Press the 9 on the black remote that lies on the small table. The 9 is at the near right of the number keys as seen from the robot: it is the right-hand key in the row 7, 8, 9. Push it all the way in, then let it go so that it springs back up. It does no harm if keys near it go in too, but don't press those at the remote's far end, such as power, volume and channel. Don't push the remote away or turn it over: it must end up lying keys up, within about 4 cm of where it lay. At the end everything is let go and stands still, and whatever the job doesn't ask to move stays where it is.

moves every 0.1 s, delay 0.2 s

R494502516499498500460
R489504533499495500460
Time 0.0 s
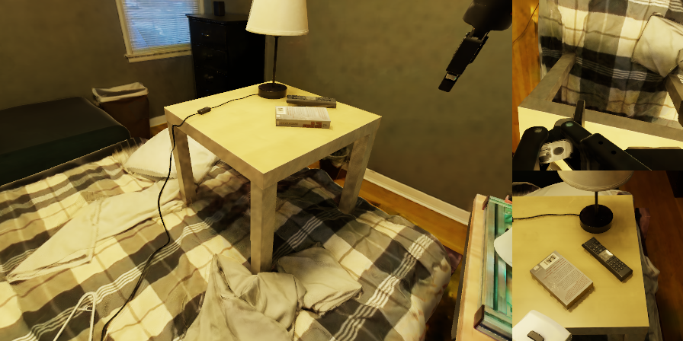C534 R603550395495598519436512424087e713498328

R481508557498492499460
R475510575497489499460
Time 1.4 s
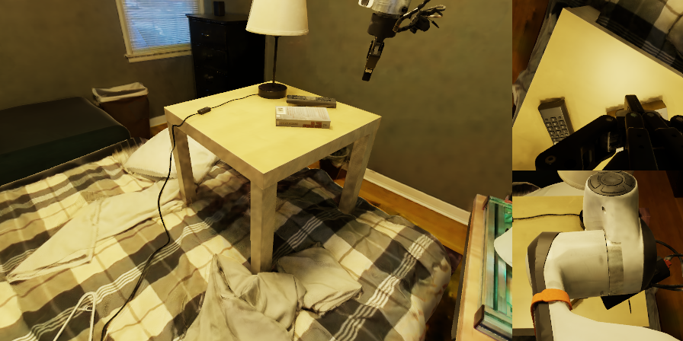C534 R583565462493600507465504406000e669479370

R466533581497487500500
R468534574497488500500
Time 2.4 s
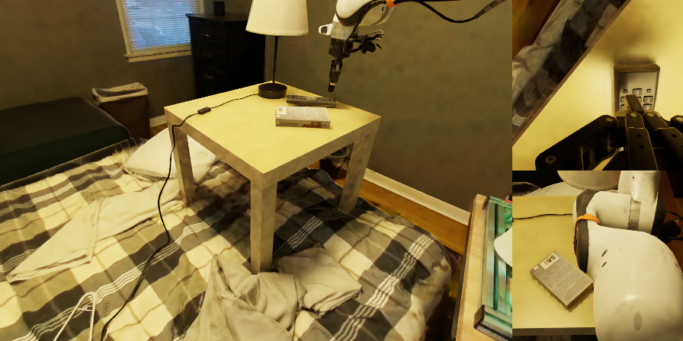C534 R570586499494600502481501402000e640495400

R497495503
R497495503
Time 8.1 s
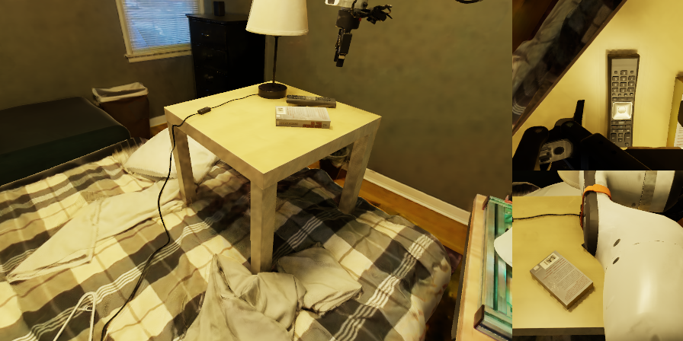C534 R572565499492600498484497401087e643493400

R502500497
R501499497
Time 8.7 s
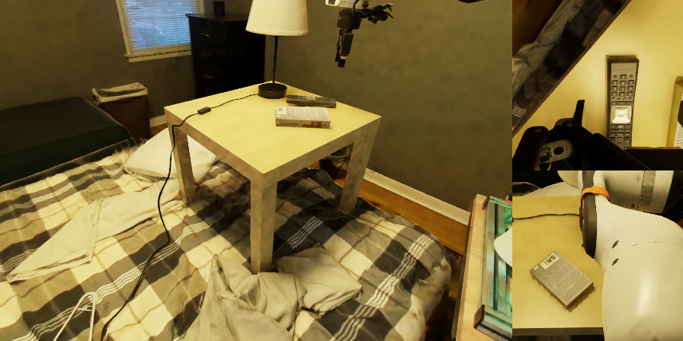C534 R573565498494600498485498401087e644493399

R498501503
R498501502
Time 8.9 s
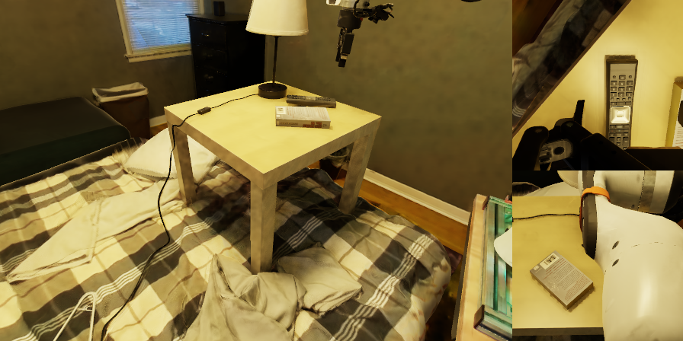C534 R574565498494600499485498401087e644493399

R499501502
R499500501
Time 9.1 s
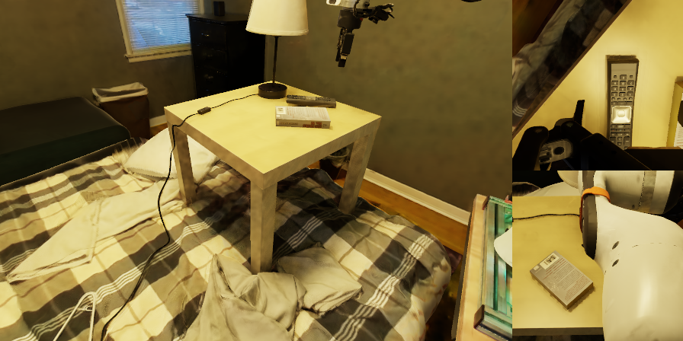C534 R574565498494600499484498401087e644492398

hold
hold
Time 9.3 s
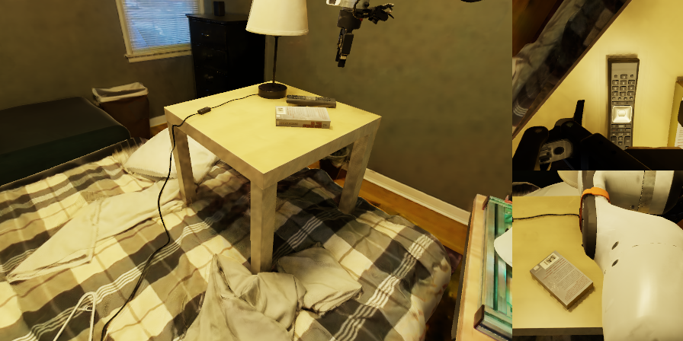C534 R574565498494600499484498401087e644492398

hold
hold
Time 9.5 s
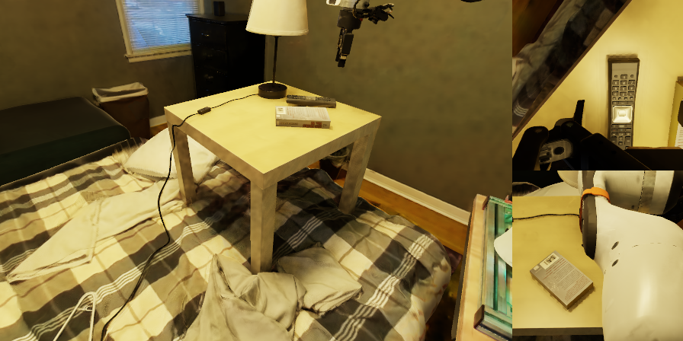C534 R574565499493600499484498401087e644492398

hold
hold
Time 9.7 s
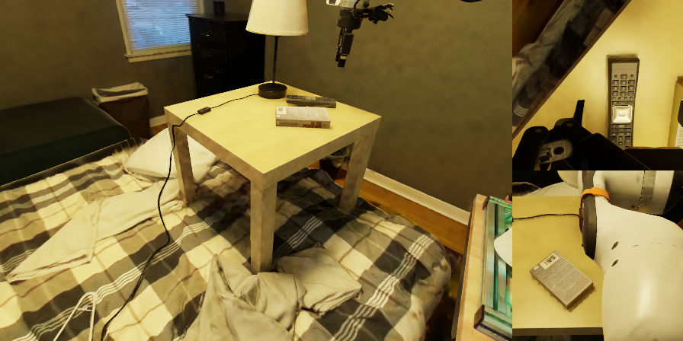C534 R574565499493600499484498401087e644492398

hold
hold
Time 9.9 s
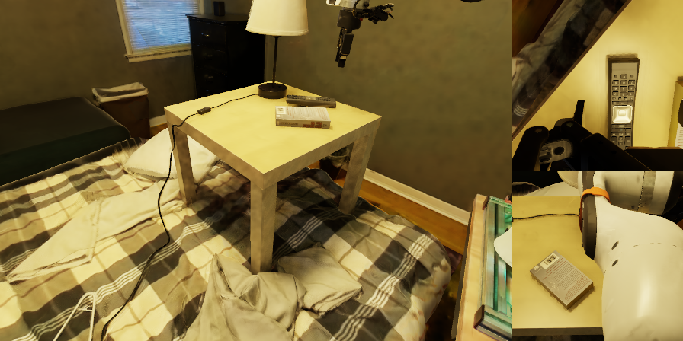C534 R574565499493600499484498401087e644492398

hold
hold
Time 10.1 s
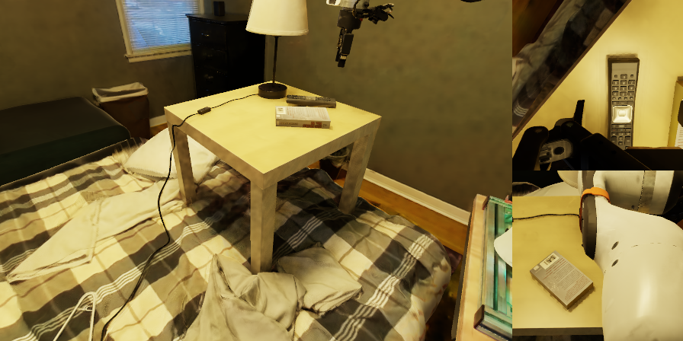C534 R574565499494600499484498401087e644492398

hold
hold
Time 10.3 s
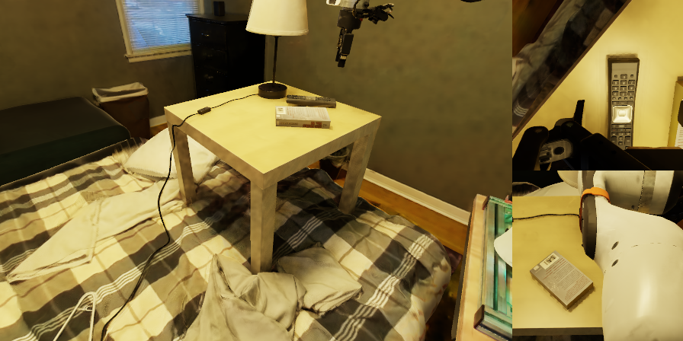C534 R574565499494600499484498401087e644492398

done
